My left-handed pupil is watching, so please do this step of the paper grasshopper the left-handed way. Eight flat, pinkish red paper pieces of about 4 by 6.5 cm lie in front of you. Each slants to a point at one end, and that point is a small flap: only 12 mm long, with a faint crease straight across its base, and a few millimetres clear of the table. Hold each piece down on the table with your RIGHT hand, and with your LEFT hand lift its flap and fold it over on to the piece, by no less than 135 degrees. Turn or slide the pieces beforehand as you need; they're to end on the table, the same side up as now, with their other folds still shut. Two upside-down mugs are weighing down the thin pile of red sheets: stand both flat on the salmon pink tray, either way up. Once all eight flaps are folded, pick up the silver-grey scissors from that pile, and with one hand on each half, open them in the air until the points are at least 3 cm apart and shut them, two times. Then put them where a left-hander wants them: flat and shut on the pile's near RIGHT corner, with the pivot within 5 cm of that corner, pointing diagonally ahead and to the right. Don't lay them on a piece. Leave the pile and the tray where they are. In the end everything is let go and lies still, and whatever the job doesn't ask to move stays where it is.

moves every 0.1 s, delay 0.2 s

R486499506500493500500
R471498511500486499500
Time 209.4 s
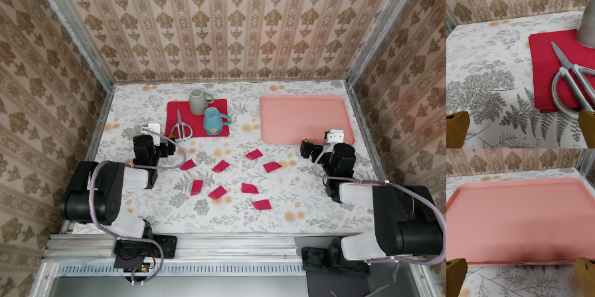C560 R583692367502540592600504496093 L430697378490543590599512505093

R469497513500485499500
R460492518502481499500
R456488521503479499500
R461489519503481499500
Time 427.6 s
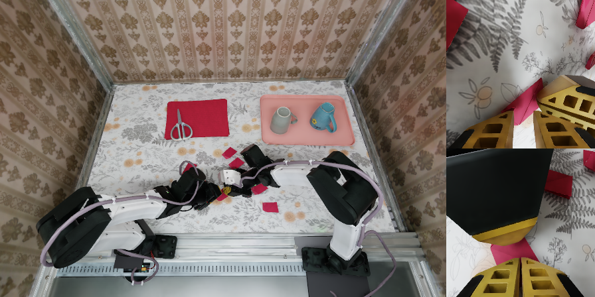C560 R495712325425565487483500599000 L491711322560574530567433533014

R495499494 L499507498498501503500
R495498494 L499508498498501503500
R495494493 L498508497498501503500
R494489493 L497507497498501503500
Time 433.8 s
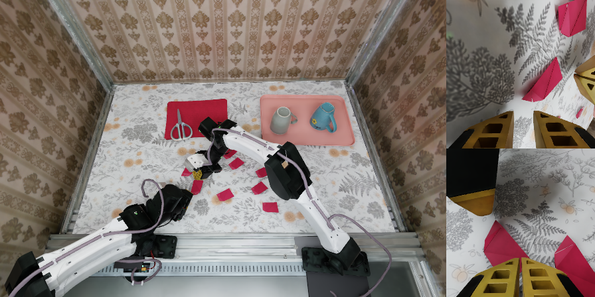C560 R468707335442566452435498576000 L465710319538575554541434563014

R503498498
R502498498
R502498499
hold
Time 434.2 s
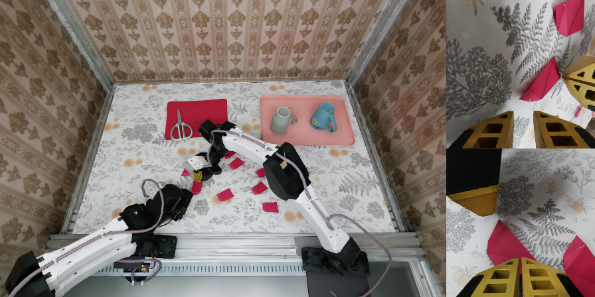C560 R469708334443566451435500576000 L465709319538575555541433562014

hold
hold
R500498501
R499498502
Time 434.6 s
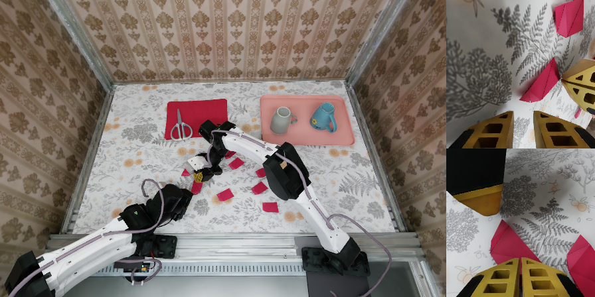C560 R469708333443566450435501576000 L465709320537575555541433562014

R499498502
R499498501
R499498502
R498502500 L499505501
R496505499 L498509502
R496507499 L499509504
R496510499 L503504505
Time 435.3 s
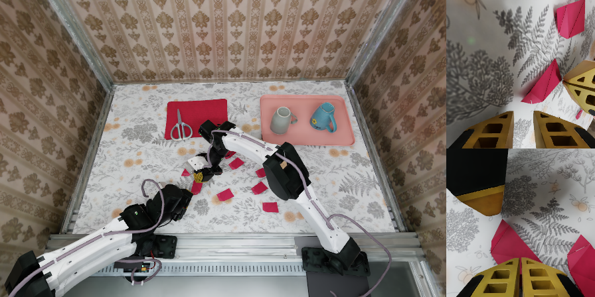C560 R469708333443566450435502576000 L464711320536575555542434563014

R496510499 L505501503
R496510500 L504501500
R496509501 L503501499
R496508501 L503501498
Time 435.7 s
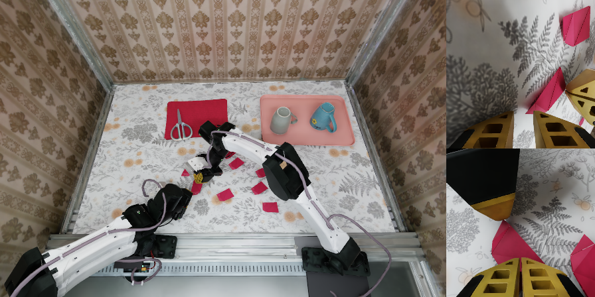C560 R469709332444566450435503576000 L464712321535575556542434562014

R496508500 L503502501
R496508500 L504502503
R497508500 L504502505
R498507501 L504502504498502499500
